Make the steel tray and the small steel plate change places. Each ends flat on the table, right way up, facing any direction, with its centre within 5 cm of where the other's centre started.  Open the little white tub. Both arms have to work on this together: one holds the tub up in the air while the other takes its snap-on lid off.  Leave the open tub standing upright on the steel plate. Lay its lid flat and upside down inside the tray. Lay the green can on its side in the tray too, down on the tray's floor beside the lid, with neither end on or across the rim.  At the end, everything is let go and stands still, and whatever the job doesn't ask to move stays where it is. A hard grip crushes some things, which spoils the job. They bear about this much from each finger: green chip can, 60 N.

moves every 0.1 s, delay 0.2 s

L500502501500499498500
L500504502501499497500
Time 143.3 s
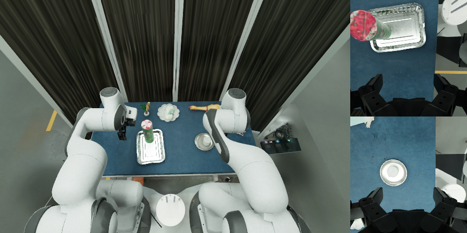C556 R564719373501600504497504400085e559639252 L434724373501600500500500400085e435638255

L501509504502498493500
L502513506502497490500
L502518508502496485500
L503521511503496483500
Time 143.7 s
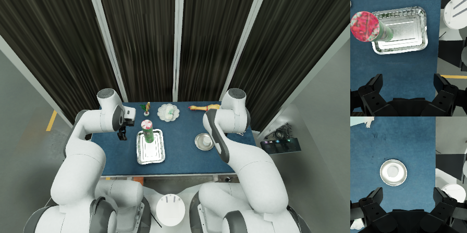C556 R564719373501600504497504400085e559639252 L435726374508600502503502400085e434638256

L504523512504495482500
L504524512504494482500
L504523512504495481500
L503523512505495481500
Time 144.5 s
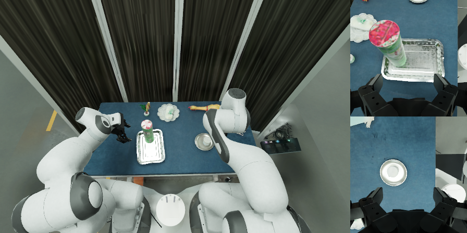C556 R564719373501600504497504400085e559639252 L436743382553583518522508403085e423634269

L503522514505494481500
L503522513505495481500
L504522513505495482500
L505519513504495482500
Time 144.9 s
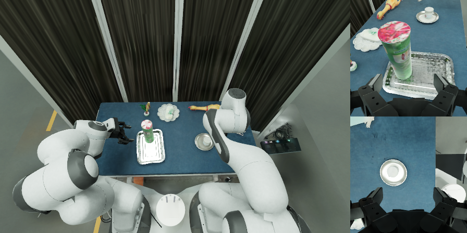C556 R564719373501600504497504400085e559639252 L437752387572564528531506405085e419632285

L504512509503497489500
L504510507503497491500
L505506507502496490500
L505511505503497490500
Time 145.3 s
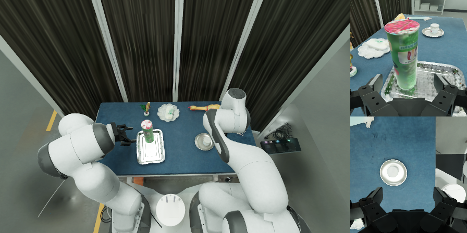C556 R564719373501600504497504400085e559639252 L439759391581547535538504408085e426633309

L503510504501499495500
L504503505501498495500
L503502503502498494500
L504506502502498494500
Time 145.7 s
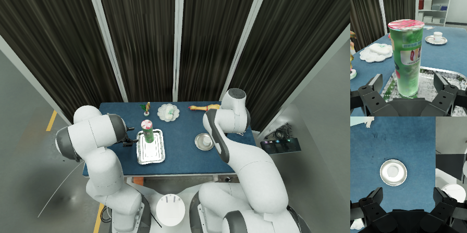C556 R564719373501600504497504400085e559639252 L441762392584536540542502409085e432637323

L505508503501499495500
L504504505501499496500
L502504503501498495500
L501503501501499497500
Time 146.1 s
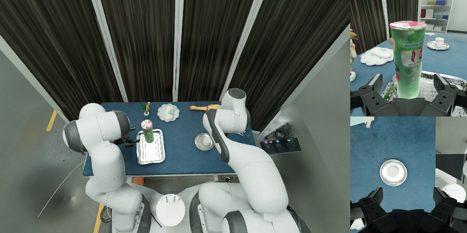C556 R564719373501600504497504400085e559639252 L443764393586529542544501410085e433640329

L502502501
L500499502
hold
hold
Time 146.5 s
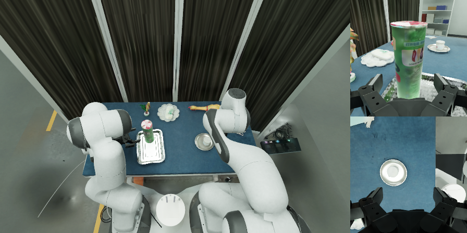C556 R564719373501600504497504400085e559639252 L443765394586526543545500411085e434642333

hold
L505501501
L510503503
L521506508
L527509511
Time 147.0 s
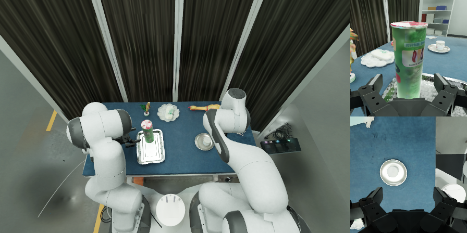C556 R564719373501600504497504400085e559639252 L444765394586526543545500411085e434642333

L530511513
L526510513
L515506509
L510504507
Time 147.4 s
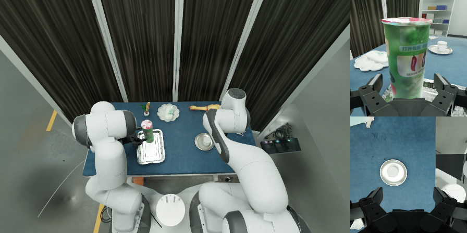C556 R564719373501600504497504400085e559639252 L455768398587526543545500411085e438643335

L509504506
L510504506500500500460
L508504504500500501460
L501502502500499500460
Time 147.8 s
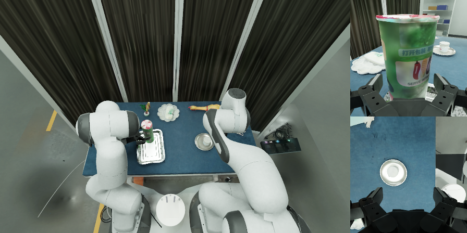C556 R564719373501600504497504400085e559639252 L460769401586526543545500411083e440644336

L500501501500499500460
L500500500500500500460
L500500500500500500460
L500500500500500500460
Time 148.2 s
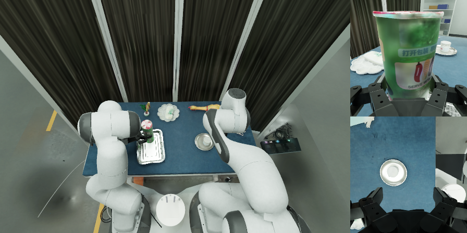C556 R564719373501600504497504400085e559639252 L461770402586526544545500411066e441645336

hold
L500493500
L500485500
L500479500
L500479499
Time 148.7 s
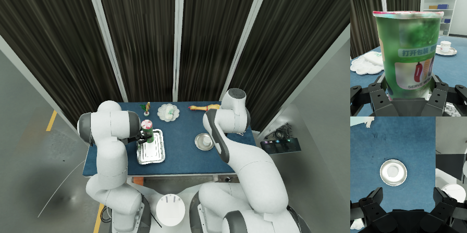C556 R564719373501600504497504400085e559639252 L461768402586526544545500411066e441644335

L500490499
L500497500
hold
hold
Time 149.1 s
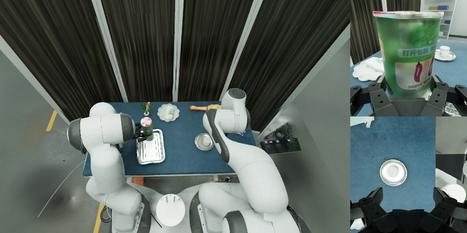C556 R564719373501600504497504400085e559639252 L461762402586526544545500411066e438639328

hold
hold
hold
L501500499498499501490
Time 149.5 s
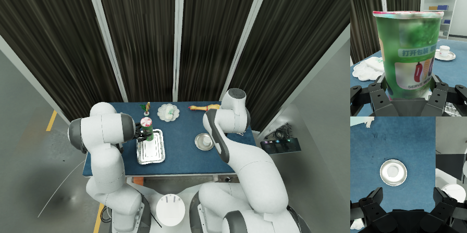C556 R564719373501600504497504400085e559639252 L461762402586526544545500411066e438639328

L501500499496498502490
L503500497492494505490
L503499496489492507490
L504500494487490508490
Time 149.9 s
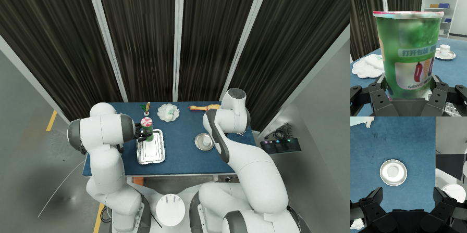C556 R564719373501600504497504400085e559639252 L461763401585530544547497412066e437638325

L504499495486490508490
L504502495485490509490
L506501495485491509490
L504502495486490508490
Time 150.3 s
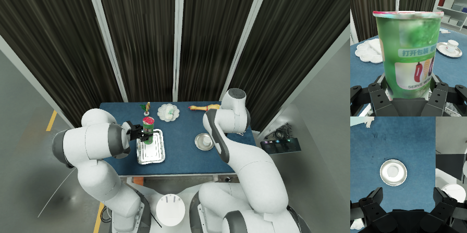C556 R564719373501600504497504400085e559639252 L462763399574547548560486421066e433633312

L503503495486490508490
L504503494486490509490
L504503495486491509490
L504503495486491509490
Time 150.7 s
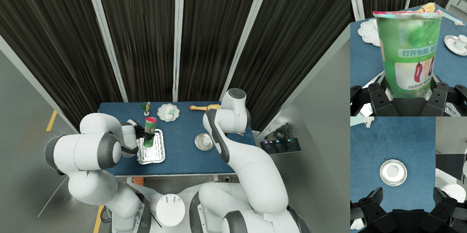C556 R564719373501600504497504400085e559639252 L463765397562565545572477434066e431631304

L502504495486491508490
L502504495486491509490
L503505495486491509490
L503507495485490509490
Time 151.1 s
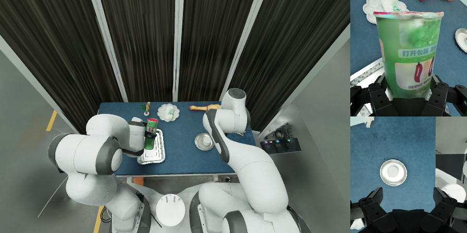C556 R564719373501600504497504400085e559639252 L465767395548579537583474450066e433631303

L503509494485490509490
L502509494485491509490
L501509495485490509490
L501509495485490510490
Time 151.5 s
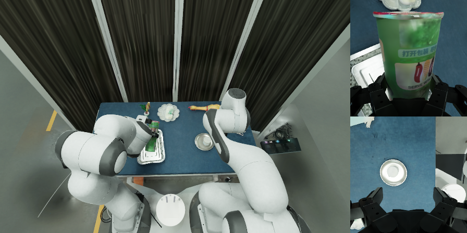C556 R564719373501600504497504400085e559639252 L467770393535591525591474467066e437631304

L502509495485490510490
L503510496485490510490
L503510497486490509490
L503510498486491509490
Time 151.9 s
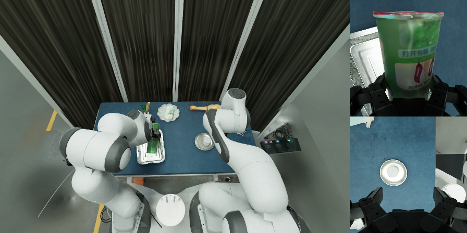C556 R564719373501600504497504400085e559639252 L468774390521597508597480486066e439632307

L504510496486491508490
L504510497486491508490
L503510497487491508490
L503512498490493507490
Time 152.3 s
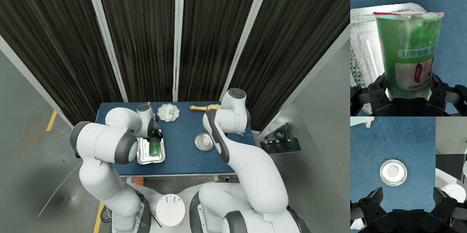C556 R564719373501600504497504400085e559639252 L469779387510599488599490503066e444634314

L503511500493496505490
L502508500496497502490
L501506501
L502505502
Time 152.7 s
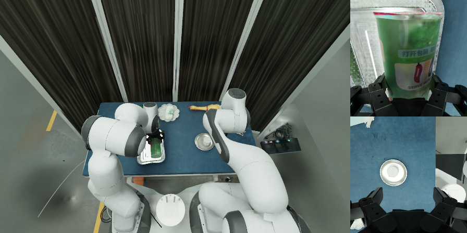C556 R564719373501600504497504400085e559639252 L470784386503597475599500513066e449638322

L501507501
L501508501
L501504501
L501504502
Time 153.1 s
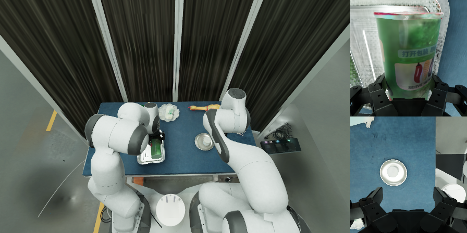C556 R564719373501600504497504400085e559639252 L470787386503596474599500514066e451639324

L502504502
L502504502
L501501502
L501499502
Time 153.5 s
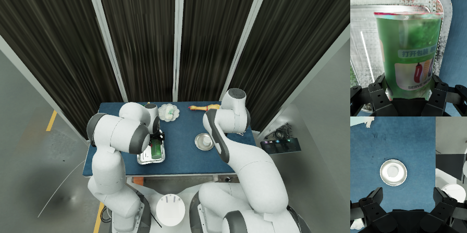C556 R564719373501600504497504400085e559639252 L470789386503596474599500514066e452640325

hold
hold
hold
hold
R501503502499501500460 L500499500500500500519
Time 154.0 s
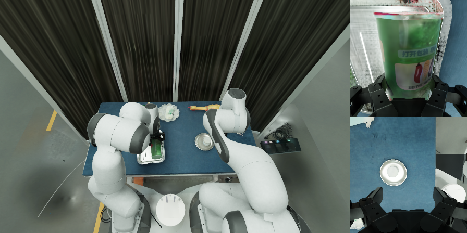C556 R564719373501600504497504400085e559639252 L470789386503597474599500514066e452640326

R502505503499502501460 L500498500500500500519
R505511507497505502460 L500499500500500500519
R507515511496507503460 L500499499500500500513
R509522515495509504460 L500495499
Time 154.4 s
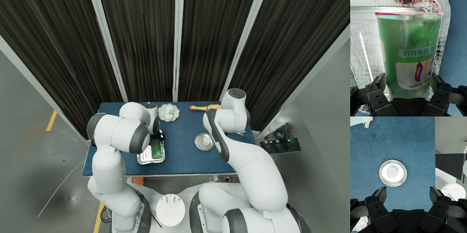C556 R564721374501600502494502400069e559638254 L470788387504597475599500514077e452640325

R510525518494510505462 L500489500
R513530520493512506471 L497476500
R514533524492514507480 L493469499500500499500
R514535525491515507490 L482468497502499496500
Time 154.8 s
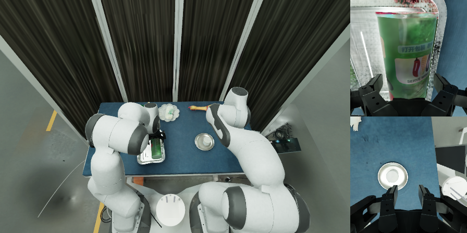C556 R568730379495600495481494402032e560633268 L470785386504597475599499514085e450638323

R514535524491515507500 L473472496504499493500
R514533525492514506500 L458486494506499489460
R514534525492514506500 L452495494507498486460
R514535524491515507500 L448505493508498484460
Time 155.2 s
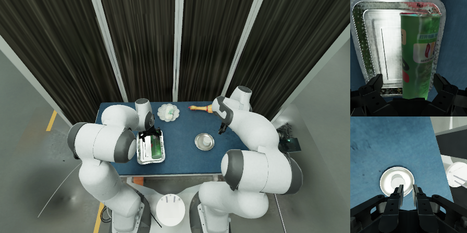C556 R573745388483597484461479410017e563631293 L462773386511597479599492515083e441634313

R514535524491515507500 L448506493508498484460
R514533523491515507500 L455507495509498484460
R511531522491514507500 L458508496509498484470
R507529518491514507500 L472513497508498484479
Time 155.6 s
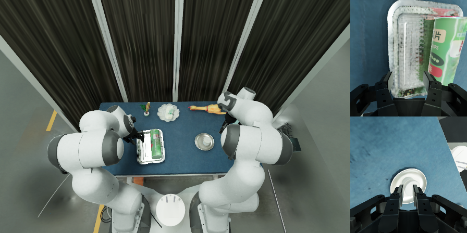C556 R579760398471593477445464425017e567636316 L441774382532594491594469516047e432632307

R506529515492515507500 L480517499507499484489
R501525510492515507500 L493518503507499487500
R498523507492515507500 L498517504507498488500
R495519504492513506500 L502511502505499492500
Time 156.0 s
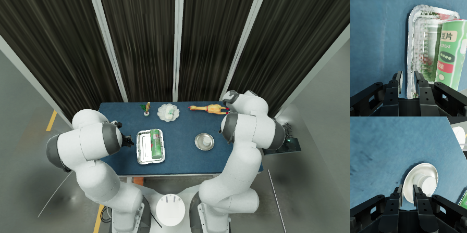C556 R582772404457586473435450443017e572644333 L430780380552585502584448513021e430633312

R493516501493511505500 L500507501503499495500
R493511499495509504500 L500502502
R494509500496508504500
R497506500497505503500
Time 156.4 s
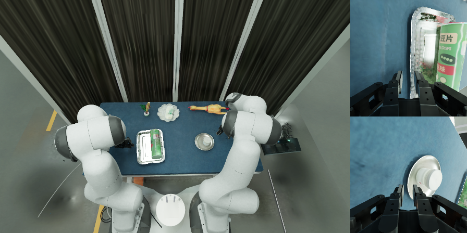C556 R580780405446580473430439462017e575651340 L430784381560579508578439511021e431636321

R497505500498503502500
R498501501
hold
hold
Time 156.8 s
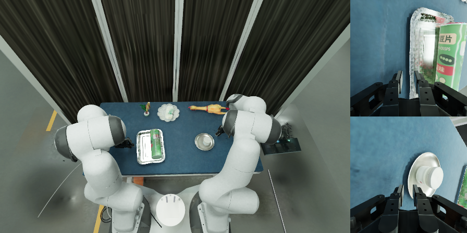C556 R579783404442577474430436469017e576652342 L430784381561579509578439511021e431636321

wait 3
R496504499 L504504501
R493509498 L508507502
R488517496 L515513502
R486521495 L519515503
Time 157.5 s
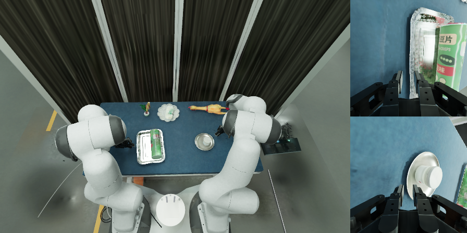C556 R578783404441576474430436469017e576652342 L431784381561579509578439511021e432637322

R488517496 L515512502
R493510498 L508508502
R498504500 L503503501
R498505499 L503502500
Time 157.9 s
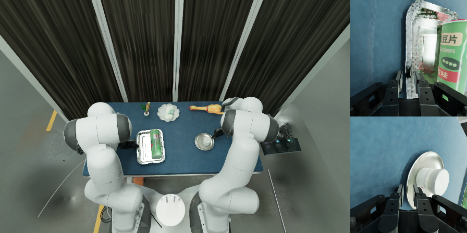C556 R573790402441576474430436469017e575654344 L437790382561579508578439511021e435639327

R498505499 L504502500
R498504500 L502502500
R499502501500500500483 L501501500500500500479
R499501501500500500483 L500500500500500500479
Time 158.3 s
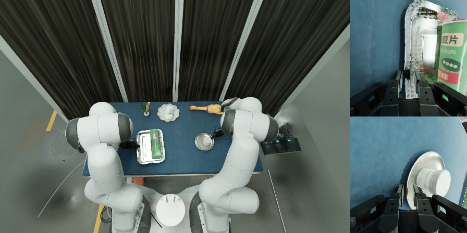C556 R572791401441576474430436469017e575654344 L439791382561579509578439511021e435639328

R499501501500500500486 L500499501500500500482
R500501501500500500494 L500499501500500500489
R500501501500500500495 L500499500500500500489
R500501501500500500495 L500499500500500500489
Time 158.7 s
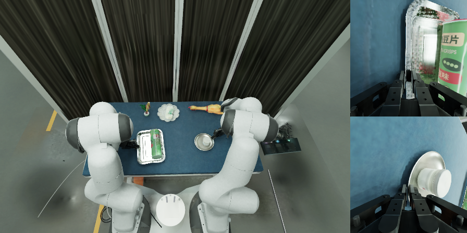C556 R572791401441576474430435470005e575654344 L439791382561579509578439511011e436640328

R500496501
R501491500
R501484500
R500482498
R500484497
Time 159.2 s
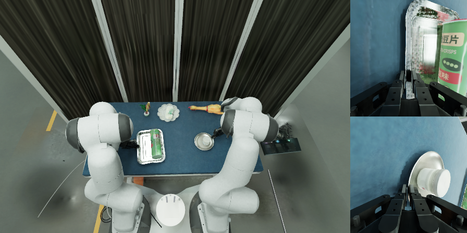C556 R572789402441576474430436469005e575653344 L439791382561579509578439511011e436640328

R500489497499499501496
R501491498
R501493499
R501493499
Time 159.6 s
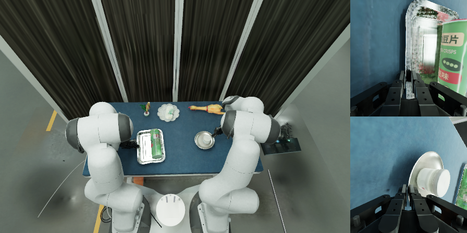C556 R571784402441576474430435469005e574651341 L439791382561579509578439511011e435639328

R500492497
R500490497
R501492497
R501495498
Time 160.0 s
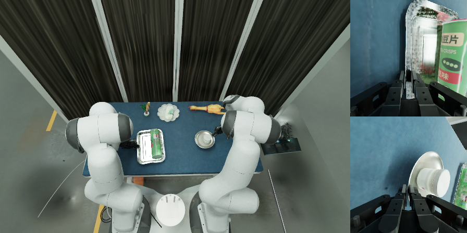C556 R571782402440576474431435469005e574650340 L439791382561579509578439511011e435639328

R501499498
R500499498
R500499498
R500499499
R501499499
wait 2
R501497500 L503500500
R501496500500500501496 L505500500
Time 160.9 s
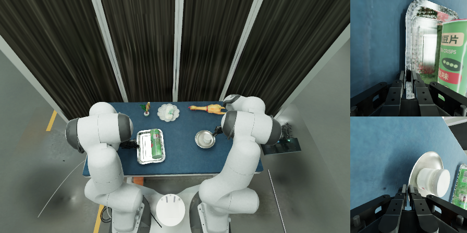C556 R572780402440576473431435469005e574649339 L439791382561579509578439511011e436639328

R503491500 L512500501
R506488500499500502496 L516501502
R508483500 L523501503
R509480500499500502496 L526501504500501500490
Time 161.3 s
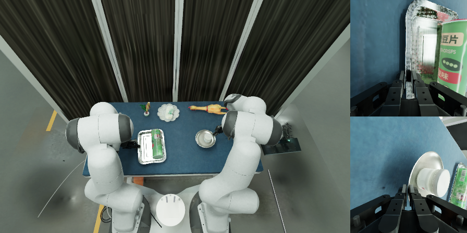C556 R572778402440575473431434470005e574649338 L441790382561579508578438511011e436639328

R509479500499500502496 L532500504
R508479499498500502496 L536501505
R508484500 L542501506500500500490
R506487500499500501496 L546501506500501500490
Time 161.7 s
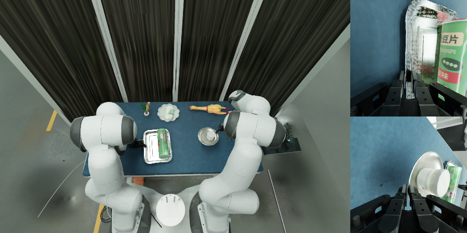C556 R576770402438573472433431471005e575647336 L452790384561579507578438509011e440639327

R503491500 L549501507
R503494500 L550502507500501501490
R501498500 L551502506
L550502507500501500490
